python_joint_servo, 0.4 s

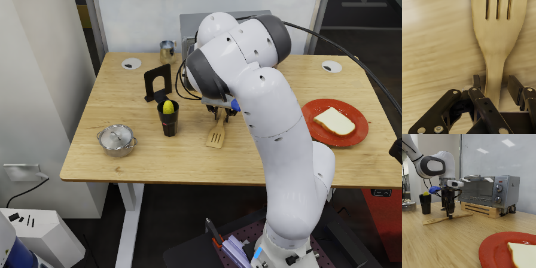R joints 37 29 -45 -127 35 145 7, 536 -89 16, 0 -1 -100, 65 76 0, 42. Camera -303 399 969, 61 -29 -73, -42 -91 0
arm.servo_j([0.647, 0.512, -0.782, -2.219, 0.609, 2.539, 0.117])
arm.gripper.move(0.042)

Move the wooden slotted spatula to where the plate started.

arm.servo_j([0.782, 0.375, -0.944, -2.239, 0.444, 2.446, 0.226])
